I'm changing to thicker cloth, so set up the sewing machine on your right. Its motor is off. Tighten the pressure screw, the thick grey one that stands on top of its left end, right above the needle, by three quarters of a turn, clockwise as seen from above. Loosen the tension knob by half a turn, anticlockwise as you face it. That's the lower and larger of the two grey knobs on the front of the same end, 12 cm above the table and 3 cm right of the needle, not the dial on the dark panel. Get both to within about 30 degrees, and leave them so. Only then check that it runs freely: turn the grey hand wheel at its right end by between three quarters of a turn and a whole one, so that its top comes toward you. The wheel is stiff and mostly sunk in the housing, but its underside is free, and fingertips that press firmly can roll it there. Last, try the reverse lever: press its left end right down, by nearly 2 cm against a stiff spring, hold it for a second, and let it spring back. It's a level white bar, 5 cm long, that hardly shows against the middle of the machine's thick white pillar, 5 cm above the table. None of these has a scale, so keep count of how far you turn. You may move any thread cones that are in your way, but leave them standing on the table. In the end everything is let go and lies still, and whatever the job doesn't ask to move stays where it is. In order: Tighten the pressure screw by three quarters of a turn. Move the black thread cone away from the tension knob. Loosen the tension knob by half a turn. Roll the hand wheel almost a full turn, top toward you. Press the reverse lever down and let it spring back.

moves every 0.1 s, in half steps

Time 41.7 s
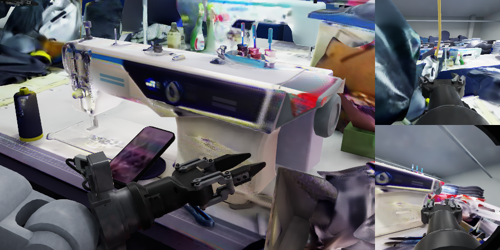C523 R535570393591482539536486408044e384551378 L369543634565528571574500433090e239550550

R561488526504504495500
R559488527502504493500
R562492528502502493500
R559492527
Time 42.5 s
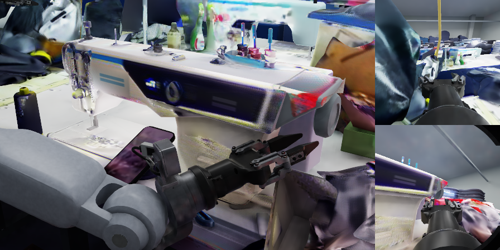C523 R556566403590475535532487406044e406553394 L369543634565528571574500433090e239550550

R519494508
R519494508
R520488510
R513494507
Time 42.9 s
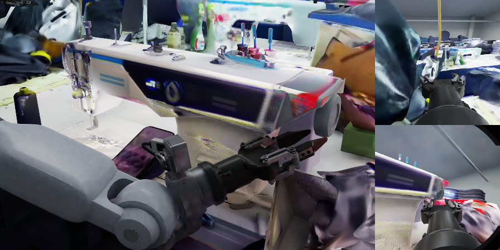C523 R559565404590474534532487406044e409552397 L369543634565528571574500433090e239550550

R511494507
R511492507e513502517
R513490507e516500521
R513488500
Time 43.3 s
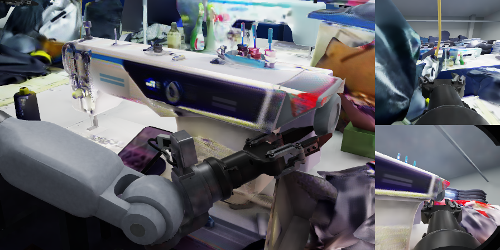C523 R561564406590475534532487406044e412552399 L369543634565528571574500433090e239550550

R510496503
R506494501
hold
hold
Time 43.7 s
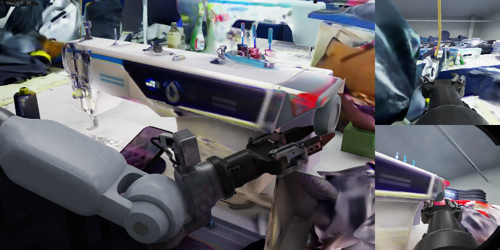C523 R562564406590474534532487406044e413552401 L369543634565528571574500433090e239550550

hold
Re505512526
Re510522553
R501492492506502498500e516520566
R501492492
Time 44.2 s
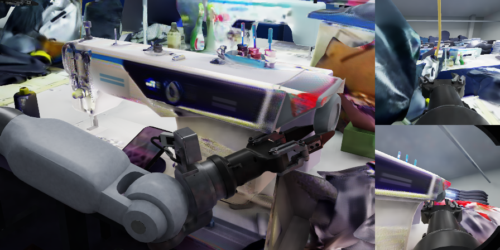C523 R562563406590475536533484407045e414554407 L369543634565528571574500433090e239550550

R501498494507502499500
R500506503
R499506506
R499506506
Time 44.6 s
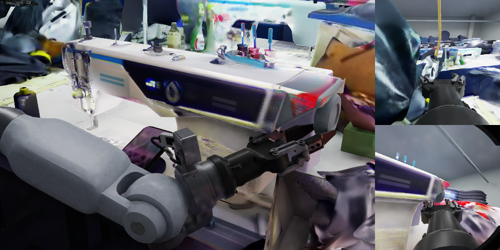C523 R562563405590474535532486406045e414554408 L369543634565528571574500433090e239550550

R501506504
R500504503
R500504503
R500504503
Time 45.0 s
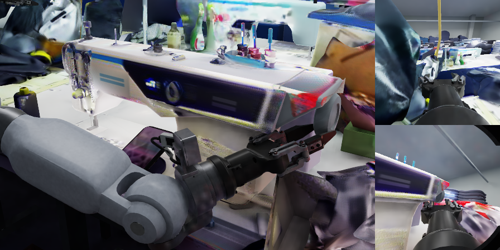C523 R562563405590474535532486406045e415554409 L369543634565528571574500433090e239550550

R500504503
R500504503
R500504503
R500502503
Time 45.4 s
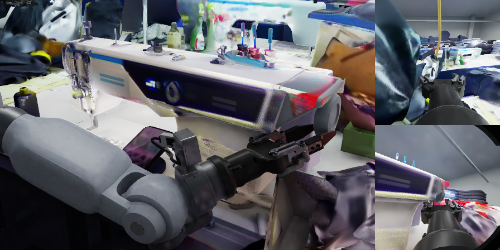C523 R562563405590474535532487406045e415554410 L369543634565528571574500433090e239550550

R500502503
R500504503
R500502503
hold
hold
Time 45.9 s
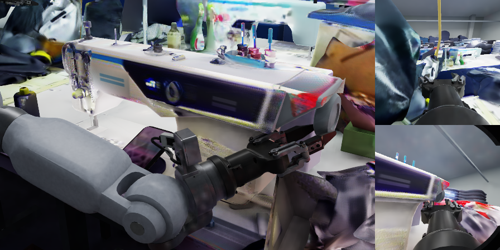C523 R562563405590474535532487406045e415555410 L369543634565528571574500433090e239550550

hold
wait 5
R498500507
R494498512
R496498511
